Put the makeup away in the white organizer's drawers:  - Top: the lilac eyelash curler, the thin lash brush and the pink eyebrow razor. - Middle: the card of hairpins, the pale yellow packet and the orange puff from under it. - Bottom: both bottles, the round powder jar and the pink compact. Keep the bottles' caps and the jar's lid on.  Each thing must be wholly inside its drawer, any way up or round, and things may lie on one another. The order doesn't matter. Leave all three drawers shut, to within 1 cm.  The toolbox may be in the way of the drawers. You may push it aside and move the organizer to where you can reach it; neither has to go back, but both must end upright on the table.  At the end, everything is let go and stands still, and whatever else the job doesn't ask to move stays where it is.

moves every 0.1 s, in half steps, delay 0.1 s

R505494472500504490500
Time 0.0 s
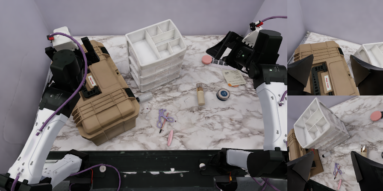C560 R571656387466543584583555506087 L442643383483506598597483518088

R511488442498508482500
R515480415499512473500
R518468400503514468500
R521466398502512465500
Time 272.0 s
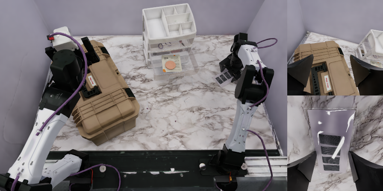C560 R617737417526595516556499417074 L442643383483506598597483517088

R501502498498500499460
R501502498498500499460
R501496498
R501488498
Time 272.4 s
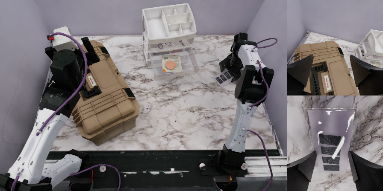C560 R617737417526595516556499417074 L442643383483506598597483517088

R499464497
R498442496
R495414494
R493390495
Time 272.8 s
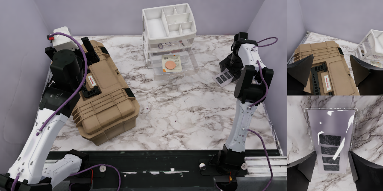C560 R617735416525596514556497417074 L442643383483506598597483517088

R495406497
R497432493
R495458489
R496464495
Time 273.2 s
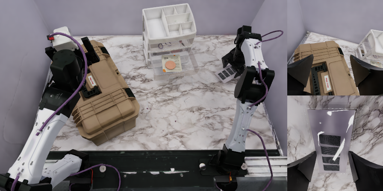C560 R617726416525596513556497417074 L442643383483506598597483517088

R497464501507502497490
R499464504508502498490
R500464507509502497490
R499464509509502497490
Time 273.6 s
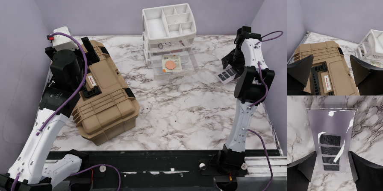C560 R616726414525596511556495417074 L442643383483506598597483517088

R500468510509502497490
R499478509507502497490
R498492506
R496506502
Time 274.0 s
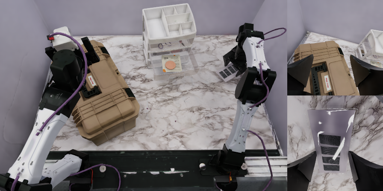C560 R617721416527595516555498417074 L442643383483506598597483517088

R496510499
R498510499
R498510499
R501510498
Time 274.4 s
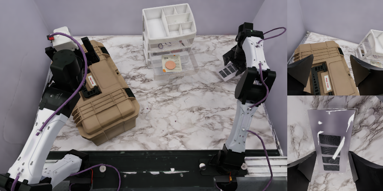C560 R616721416527595516555498416074 L442643383483506598597483517088

R501510498
R501510498
R501510498
R501510498
R501510498
R501510498
R501508498
R501508498
R501510498
R479468485502514504490
R456428472505528506490
R431390462512536511490
R415352458519538511490
R436360473522530508490
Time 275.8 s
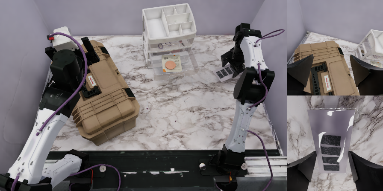C560 R611718412525596510546497411074 L442643383483506598597483517088

R425366475525526510490
R412386473524524514490
R396416472519520515490
R386428475518516517490
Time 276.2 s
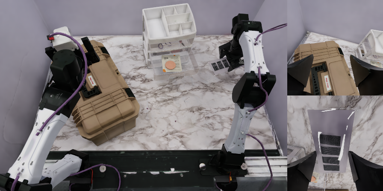C560 R600701410525595518535509407074 L442643383483506598597483517088

R391442478515512517490
R426462481510512514490
R428470485508510513490
R423470486509510511490
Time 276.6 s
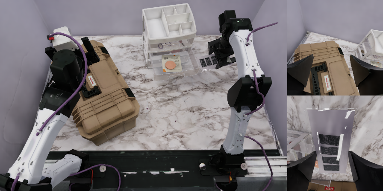C560 R585695409521595523531516406074 L442643383483506598597483517088

R407466487511508512490
R421466487512506511490
R425464489513506509490
R427464493513508509490
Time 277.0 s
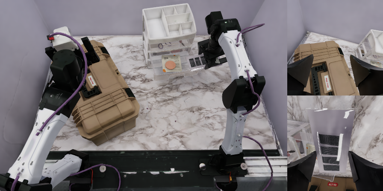C560 R572695409518595525529519406074 L442643383483506598597483517088

R416464495514508507490
R430464496513506506490
R430470503513508506490
R433484505511510505490
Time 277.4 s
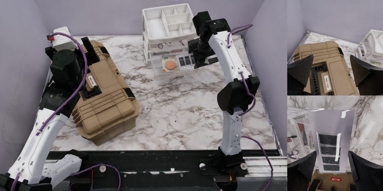C560 R560692408516594529528524407074 L442643383483506598597483517088

R423494510509512504490
R435502506506508502490
R435512513506512502490
R440520517507518500490
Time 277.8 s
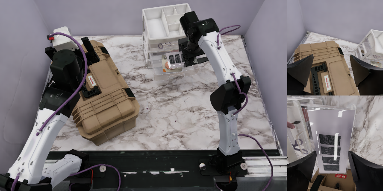C560 R548692409515593533525529408074 L442643383483506598597483517088

R457514517507516500490
R471524517504512501490
R490530518503508499490
R502534528504508501490
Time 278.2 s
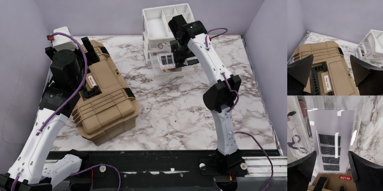C560 R541695411516593533521530407074 L442643383483506598597483517088

R501548534503506499490
R499554536
R501550537
R503542531
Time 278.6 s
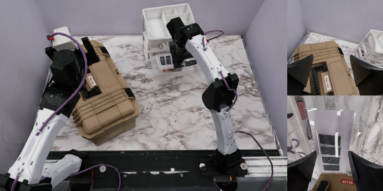C560 R539701414517593533520530407074 L442643383483506598597483517088

R505532528
R506526523
R508526520
R508524517
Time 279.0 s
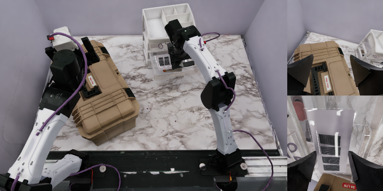C560 R538705417517593534520531407074 L442643383483506598597483517088

R508526517
R508526517
R507522515
R508518513
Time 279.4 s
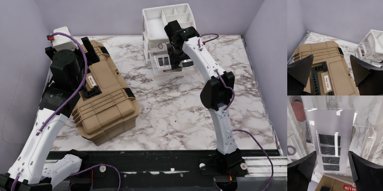C560 R538708418517592534519531407074 L442643383483506598597483517088

R509516511
R510512510501502498514
R510510510501500498508
R510510507501500498508
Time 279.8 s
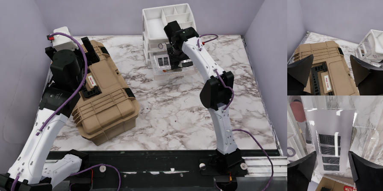C560 R538709419516592535519531407079 L442643383483506598597483517088

R511510505
R511510505
R511504505
R507498505
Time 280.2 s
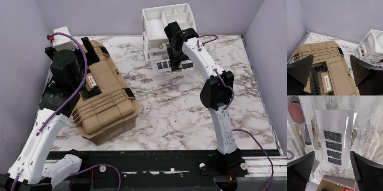C560 R539710420517592534519531407082 L442643383483506598597483517088

hold
hold
R499496497
R499494497
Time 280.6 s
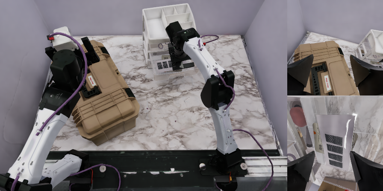C560 R540711420518592534518531407082 L442643383483506598597483517088

R499494497
R498492499
R498492499
R498492499
R498492499
R498492499
R498492499
R498492499
R498492499
R498492499
R498492499
R500492500
R500494500
R498494499
R500494500
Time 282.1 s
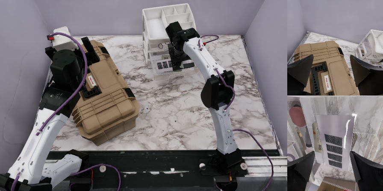C560 R540711420518592534519531407082 L442643383483506598597483517088

hold
hold
hold
R499492497
R500486493
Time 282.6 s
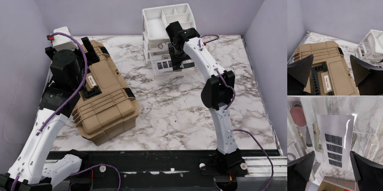C560 R540710420518592534519531407082 L442643383483506598597483517088

R504462481
R505440467
R507420458
R506410453
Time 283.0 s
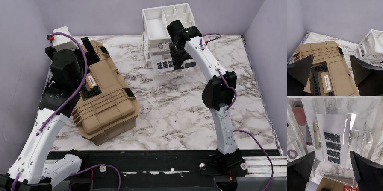C560 R541704417517592535519531407082 L442643383483506598597483517088

R503434461506490492500
R502464470508478481500
R501490477512468472500
R500504486515462467500
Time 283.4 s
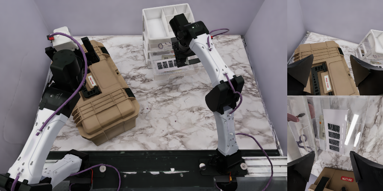C560 R542692411519590540527535410082 L442643383483506598597483517088

R497506493523458467500
R496500499527456468500
R495498497532456468490
R494494498535456471490
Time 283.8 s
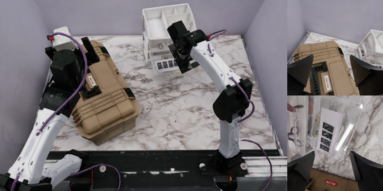C560 R543693406522584549547535419081 L442643383483506598597483517088

R495498494535456471488
R495498494535456471494
R496500492536458472491
R495502489536458472494
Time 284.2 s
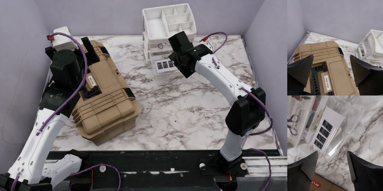C560 R544692400521574564568536436067 L442643383483506598597483517088

R496508488536458472490
R496508488536456472494
R496514492538456473495
R495518494537456474500
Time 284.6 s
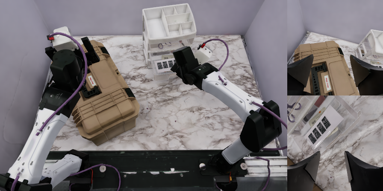C560 R546694393514561578586532460056 L442643383483506598597483517088

R489524498537456474500
R486528500537456474500
R479534505535454473500
R473538511535452473500
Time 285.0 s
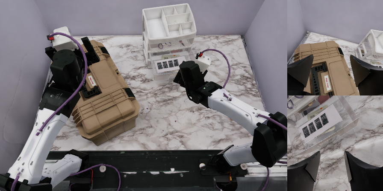C560 R548699389507551586595524478056 L442643383483506598597483517088

R468538519535450473500
R465536527535450473500
R464524538535450473500
R464520548534452472500
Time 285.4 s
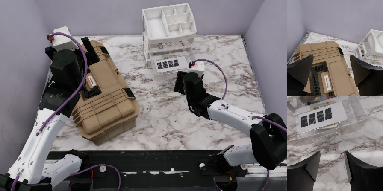C560 R545707389493539592600509504056 L442643383483506598597483517088

R469514556525464481500
R472506558518476488500
R473502557512484496500
R472494558512488501500
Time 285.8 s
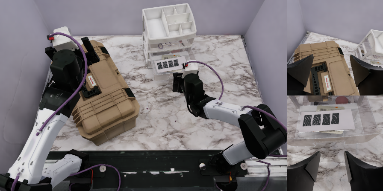C560 R544710395486535593599498516056 L442643383483506598597483517088

R470484572511490505500
R471484577508492506500
R471488584507492505500
R471492584507494505500
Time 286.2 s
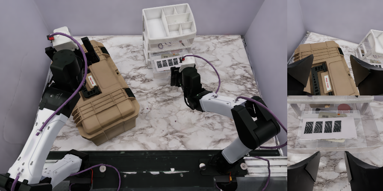C560 R541707405484531594599498517056 L442643383483506598597483517088

R473502581503494502500
R474512580501494503500
R474516580501492503500
R477516576501492503500
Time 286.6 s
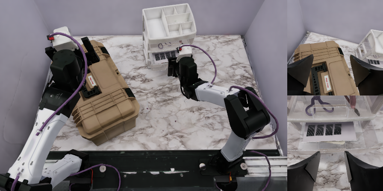C560 R538705415485530594599498517056 L442643383483506598597483517088

R480518557501492503500
R482518548500494500500
R482520544500494500500
R485518546
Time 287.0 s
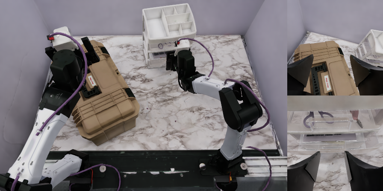C560 R537705423484530594598498517056 L442643383483506598597483517088

R487520544
R490522532501494503500
R490522529501494503500
R490522529
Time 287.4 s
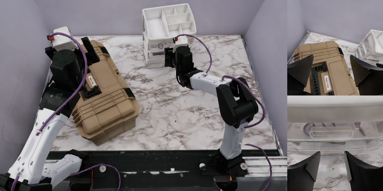C560 R535705427484530594598498518056 L442643383483506598597483517088

R488522531
R488522531
R489522526
R490522525
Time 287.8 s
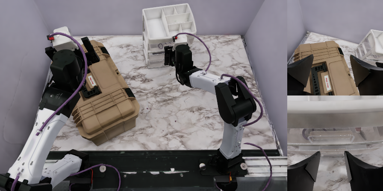C560 R535705430484530594598498518056 L442643383483506598597483517088

R490522522
R492522519
R491522516
R493522514
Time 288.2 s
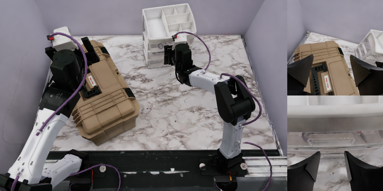C560 R535705431484530594598499518056 L442643383483506598597483517088

R493522514
R493522514
R493518514
R493506510
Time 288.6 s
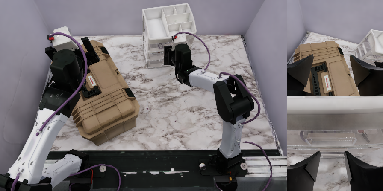C560 R535709431482532593598499519056 L442643383483506598597483517088

R494490508505498503500
R495482507506500502500
R497482505506500502500
R498488503
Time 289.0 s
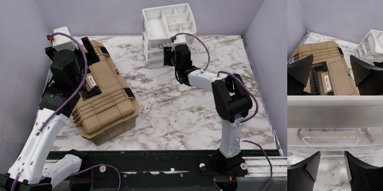C560 R534709432481531593598499520056 L442643383483506598597483517088

R502494501
R502494501
R502496501
R502496501
R502496501
R500496500
R500496500
R502496501
R502496501
R500496500
R500496500
R500496500
R500496500
hold
